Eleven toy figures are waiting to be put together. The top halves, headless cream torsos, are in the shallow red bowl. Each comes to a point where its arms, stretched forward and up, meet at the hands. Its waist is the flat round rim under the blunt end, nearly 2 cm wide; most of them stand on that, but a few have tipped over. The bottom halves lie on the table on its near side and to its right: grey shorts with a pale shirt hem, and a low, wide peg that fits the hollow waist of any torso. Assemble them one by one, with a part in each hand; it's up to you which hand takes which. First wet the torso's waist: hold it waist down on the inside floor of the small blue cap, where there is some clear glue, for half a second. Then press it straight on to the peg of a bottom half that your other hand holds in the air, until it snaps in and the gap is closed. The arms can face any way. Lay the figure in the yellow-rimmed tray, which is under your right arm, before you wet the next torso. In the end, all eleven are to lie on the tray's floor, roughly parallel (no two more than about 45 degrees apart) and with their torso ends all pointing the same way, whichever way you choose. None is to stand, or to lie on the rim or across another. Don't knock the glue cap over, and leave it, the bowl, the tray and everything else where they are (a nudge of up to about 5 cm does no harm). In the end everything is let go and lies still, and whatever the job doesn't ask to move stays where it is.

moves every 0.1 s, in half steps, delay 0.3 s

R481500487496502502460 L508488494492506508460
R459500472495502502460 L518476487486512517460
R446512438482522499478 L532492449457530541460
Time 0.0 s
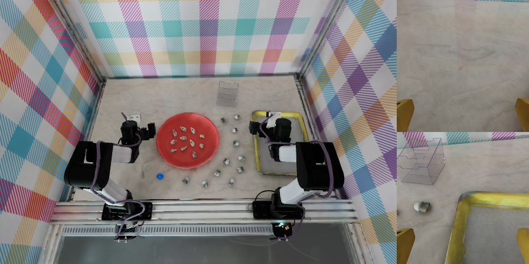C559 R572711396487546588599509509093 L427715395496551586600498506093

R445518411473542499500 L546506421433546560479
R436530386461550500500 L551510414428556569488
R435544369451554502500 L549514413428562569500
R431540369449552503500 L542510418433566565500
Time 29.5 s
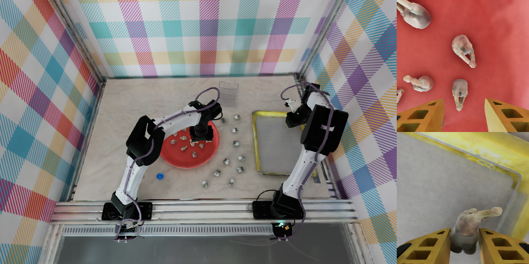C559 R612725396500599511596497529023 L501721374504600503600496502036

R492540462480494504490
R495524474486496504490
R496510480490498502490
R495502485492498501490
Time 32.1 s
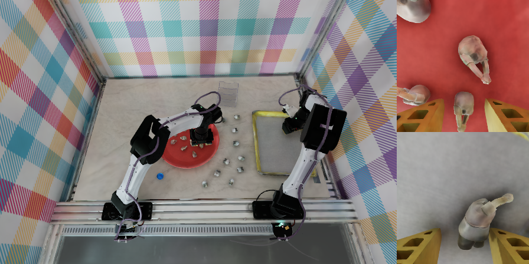C559 R610731391498600501595502532042 L500728373500600499600500508036

hold
hold
R500474500 L499500498498500501463
R500450500 L500500500498500501463
R463430505500486509500 L500498500498500501484
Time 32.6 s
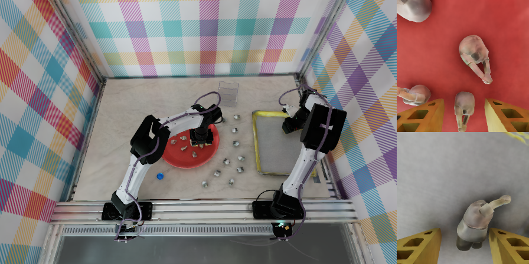C559 R611731391498600501595502532042 L500729373500600499600500508036

R427420508498472514500 L500498500498500501484
R367432522507440530509 L500498500498500501484
R317444537516412546509
R307460538521402552505 L504476505503500497490
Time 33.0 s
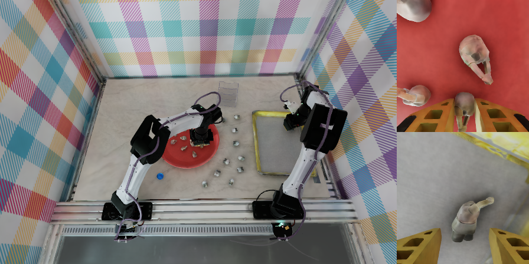C559 R611726394498600503594501534042 L500729373500600499600500508017

R318470535525402550500 L508454508508500492490
R335482534527408547500 L487416490507506495490
R344494532528412544500 L467376475504512498490
R345500545533418540500 L427366445507528495490
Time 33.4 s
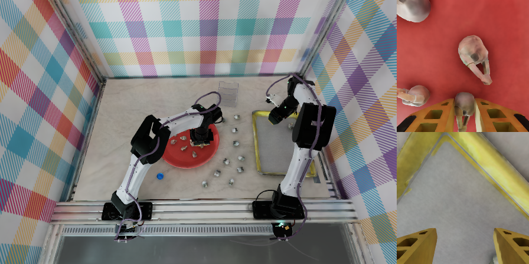C559 R587719403482598507573508568050 L500729373500600499600500508017

R342496557540424537500 L393372423510546493490
R359500556541438532500 L369412403512554493490
R377506548536450528500 L373448410514558492490
R419518525522468521500 L377478421516554491490
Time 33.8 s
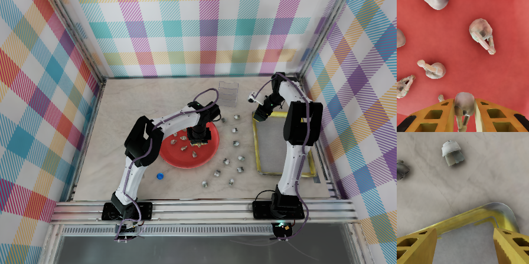C559 R565719409463593507537507593050 L495719368500600499600500502017

R452526510512480517500 L387490428517554490490
R475518502506488513500 L397508434518546487490
R486510498503492512500 L405526439517540490490
R486508493500494511500 L435550463517530490490
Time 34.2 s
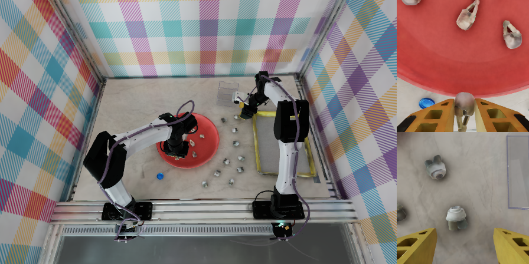C559 R548722415453588510514496599050 L471713349499600498598500478017

R485506491499496512500 L465564485516524491490
R487506490498496510500 L488556503514516492490
R486506489498496510500 L497542508512512493490
R491508489497496508500 L505520515511508491490
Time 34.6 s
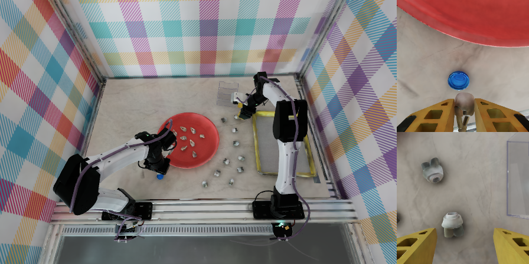C559 R547723416452587511511494599050 L454719336499600498593500463017

R493508490496498506500 L505510515510506493490
R496504495 L504502514510504493490
L505500511508504494490
L501500508507504495490
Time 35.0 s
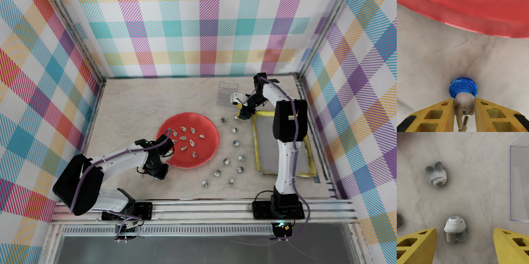C559 R545723415449586509510495599050 L453726335500600499591500459017

L501500508507504495490
L501500506507502495490
L502498505505502496490
L504494505505500496490
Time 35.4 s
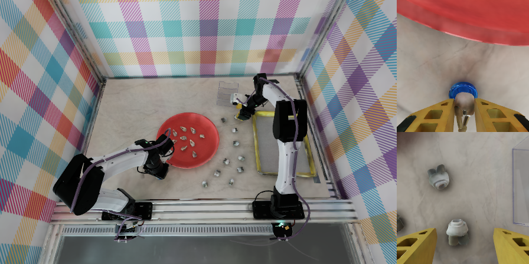C559 R545723415448585509510496599050 L453726336501600501591499458017

L504492505
L501494502
hold
hold
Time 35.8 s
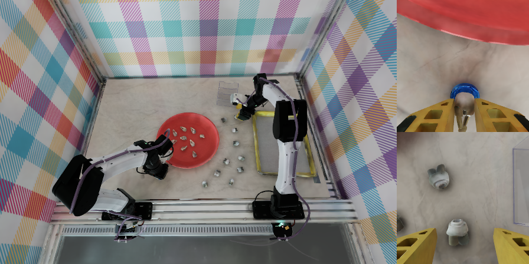C559 R545723415448585509510496599050 L453727336502600502590499457017

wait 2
R503510497498486496500 L502500499
R501520493495472493500 L504500500499500498490
R501526493495468493500 L502504499497500499490
R503522488492472492500 L500510496495500502490
